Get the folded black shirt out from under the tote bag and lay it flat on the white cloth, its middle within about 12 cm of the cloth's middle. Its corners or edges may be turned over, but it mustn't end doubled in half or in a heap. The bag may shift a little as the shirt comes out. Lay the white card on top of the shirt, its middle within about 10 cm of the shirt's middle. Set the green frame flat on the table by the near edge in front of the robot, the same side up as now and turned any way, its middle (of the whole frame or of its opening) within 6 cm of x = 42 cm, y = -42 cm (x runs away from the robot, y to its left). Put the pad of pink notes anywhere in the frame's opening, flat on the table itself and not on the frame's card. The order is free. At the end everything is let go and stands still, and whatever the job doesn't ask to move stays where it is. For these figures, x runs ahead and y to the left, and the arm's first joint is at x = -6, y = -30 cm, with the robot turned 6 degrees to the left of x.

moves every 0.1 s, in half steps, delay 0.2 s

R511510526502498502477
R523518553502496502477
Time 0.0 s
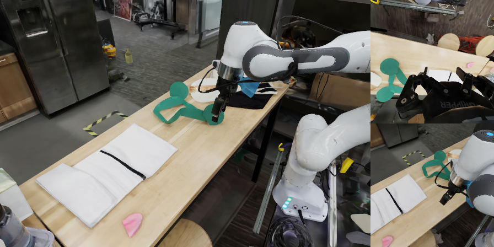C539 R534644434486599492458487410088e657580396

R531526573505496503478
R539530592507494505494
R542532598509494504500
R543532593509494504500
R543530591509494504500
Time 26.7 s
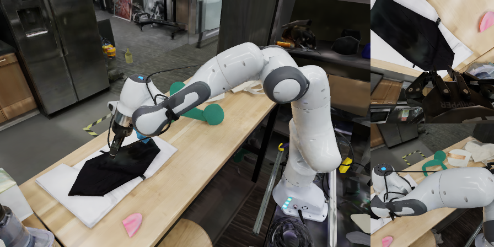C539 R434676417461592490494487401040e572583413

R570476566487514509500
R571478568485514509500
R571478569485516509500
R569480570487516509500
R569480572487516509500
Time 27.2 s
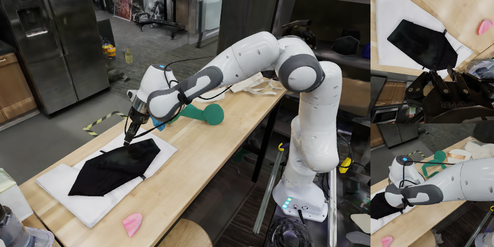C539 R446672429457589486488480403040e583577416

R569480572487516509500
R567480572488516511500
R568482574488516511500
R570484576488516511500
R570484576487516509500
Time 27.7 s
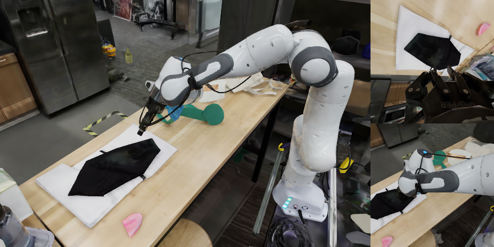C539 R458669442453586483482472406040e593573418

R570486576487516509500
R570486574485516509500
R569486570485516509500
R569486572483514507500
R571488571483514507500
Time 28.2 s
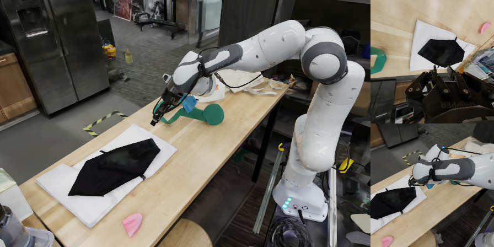C539 R470668456447583483476466409040e602571419

R569488570484514509500
R567488572485516509500
R567488570485516509500
R567488568485514509500
R567488570484514511500
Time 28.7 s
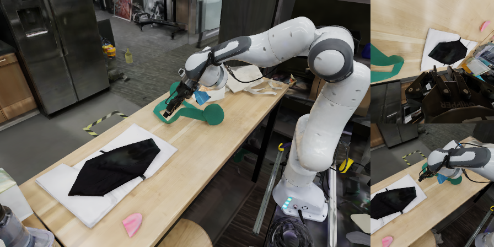C539 R483667469443580481471459414040e608570420

R567488572484514511500
R565488573484516511500
R565486573486516511500
R564486573486516511500
R563486571486514511500
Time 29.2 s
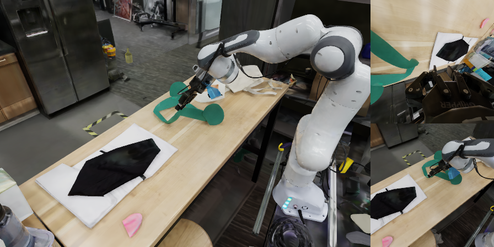C539 R496667482439576479467452419040e613570421

R564486573486516511500
R564486575486516513500
R560484576486516513500
R560484578486516513500
R559484582486516511500
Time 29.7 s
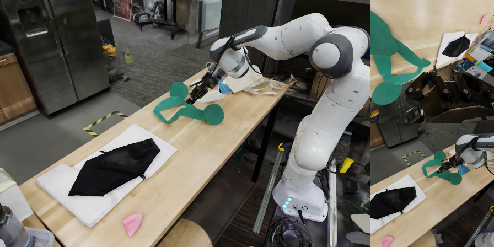C539 R509667495434573479463445425040e616570422

R556484585486516511500
R555486591488516511500
R554490597488516511500
R553494600489514508500
R553498602489514508500
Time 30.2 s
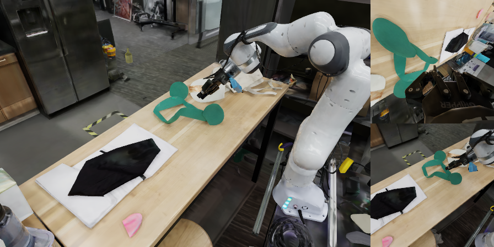C539 R522666505429567479461437433040e618570424

R554500606489516506500
R551502604489516506500
R554504606489516506500
R556506605489514506500
R558508605489514506500
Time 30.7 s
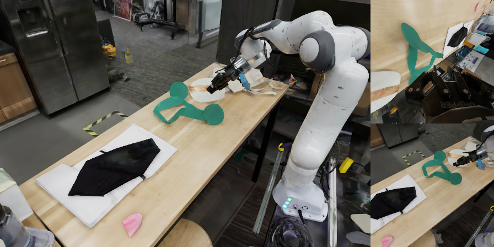C539 R533665518424562480459431441040e614571429

R560510606489514506500
R560514608489516504500
R560514606491514504500
R560518606491514504500
R560520604491514504500
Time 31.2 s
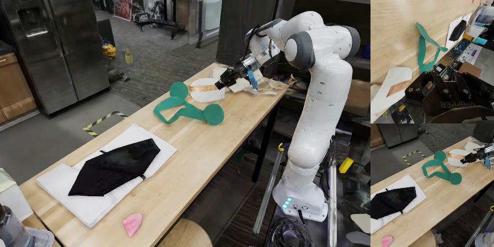C539 R545666531420556481459424450040e608574437

R562522604491514504500
R563526604491514504500
R563526602491512504500
R560526596491512504500
R542522579494508501500
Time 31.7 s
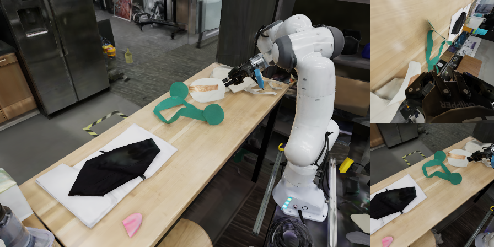C539 R557669544416552484458419458040e603580448

R534520571494506501500
R525516564494506501500
R522512561494506501500
R521512555494506501500
R520510551494506499500
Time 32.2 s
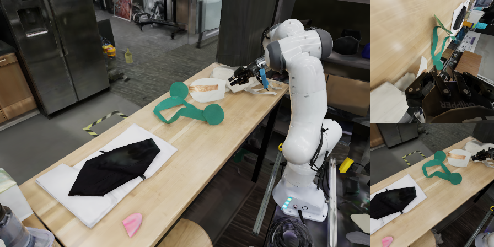C539 R565673554414549486459417463040e602586458

R515508546494506499500
R513506542494506499500
R510506541494506499500
R512506540494506501500
R512506538494506501500
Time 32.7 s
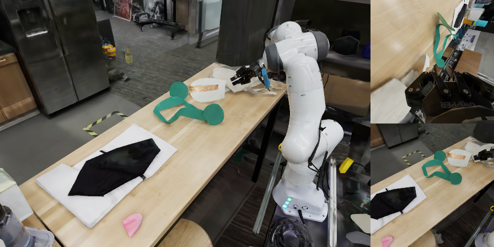C539 R569675558413548487459416465040e602590463

R509506535496504499500
R504504530
R499502527
R497500525
R499500525
